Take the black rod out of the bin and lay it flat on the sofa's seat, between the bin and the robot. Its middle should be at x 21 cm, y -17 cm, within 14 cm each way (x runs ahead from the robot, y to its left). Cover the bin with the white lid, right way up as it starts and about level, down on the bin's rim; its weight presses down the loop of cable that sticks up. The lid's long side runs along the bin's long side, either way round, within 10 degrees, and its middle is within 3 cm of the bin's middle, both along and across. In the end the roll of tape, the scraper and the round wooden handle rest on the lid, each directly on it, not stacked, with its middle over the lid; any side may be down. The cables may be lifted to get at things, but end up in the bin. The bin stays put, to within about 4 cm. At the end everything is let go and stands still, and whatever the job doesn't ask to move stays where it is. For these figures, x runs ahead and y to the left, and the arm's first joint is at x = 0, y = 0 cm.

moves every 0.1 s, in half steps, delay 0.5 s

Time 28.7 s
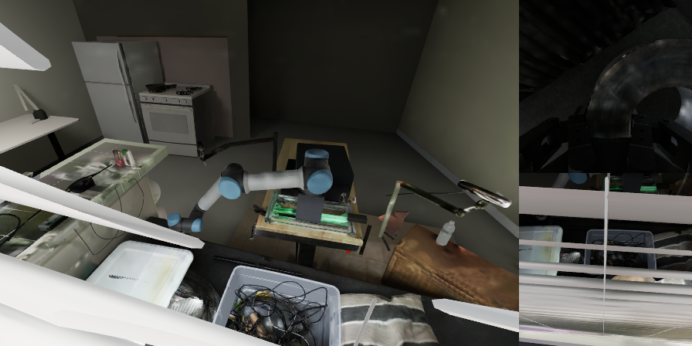C533 R381818512501600505461496592040

R501502503501500498528
R501500503501500498528
R501498503500500500528
R502498501500500500521
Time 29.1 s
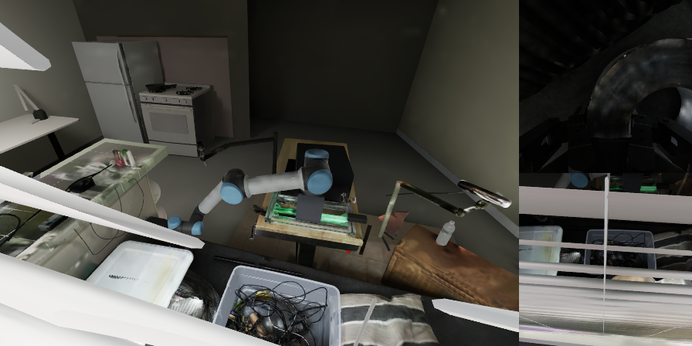C533 R380823512501600505461496592040

R502500501500500500506
hold
hold
hold
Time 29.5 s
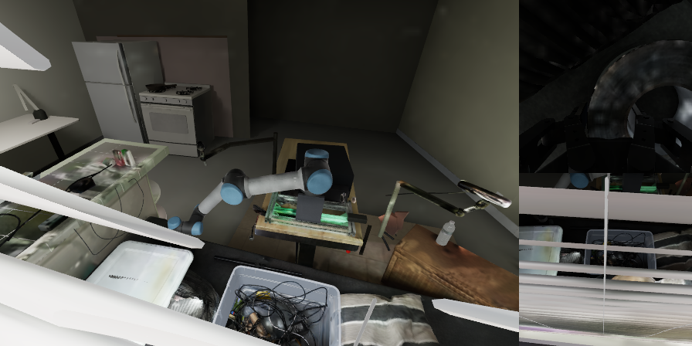C533 R380824513501600505461495592054

R500484500
R500470500
R498430499
R498396499
R520372487
R541358477
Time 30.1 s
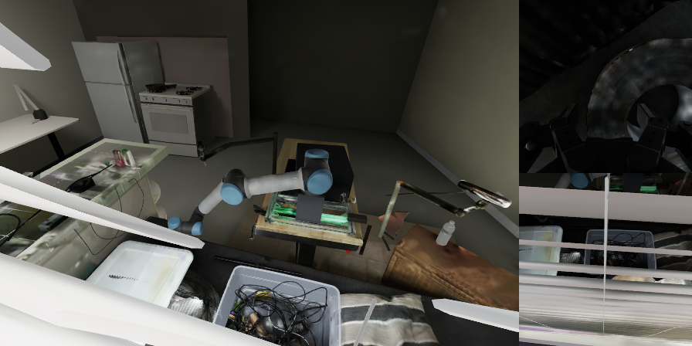C533 R380824513502600505461496592068

R591364452500498500495
R634374428499496502495
R670386409499494502491
R694394395497494501491
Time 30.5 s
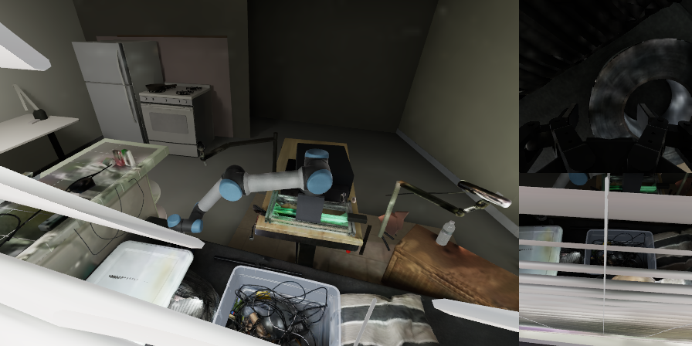C533 R381818513502600505461496592068

R700400392497494501493
R700406392497494501493
R697412386497494501493
R695416379497492501493
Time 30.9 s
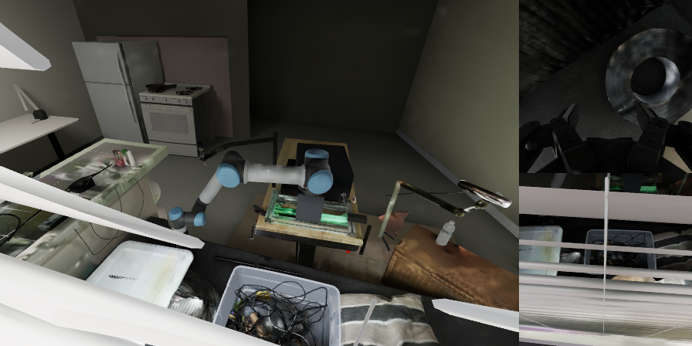C533 R390802508502600505461496592065

R693422363497492501493
R693428349497492501494
R688438331497492501495
R684448319497492501500
